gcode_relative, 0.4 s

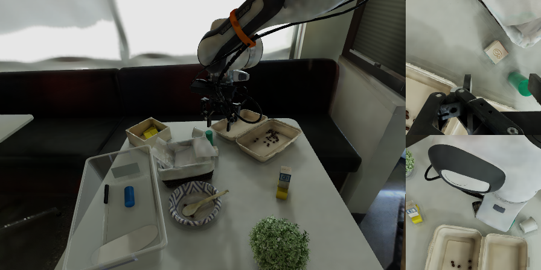R 683 -50 110, -3 15 -99, 98 21 0, 68. Camera 291 481 544, 54 -61 -57, -78 -63 -7

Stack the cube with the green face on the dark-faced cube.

G91 G1 X0.8 Y2.1 Z-13.8 A-0.1 B-0.2 C0.2 S67.7
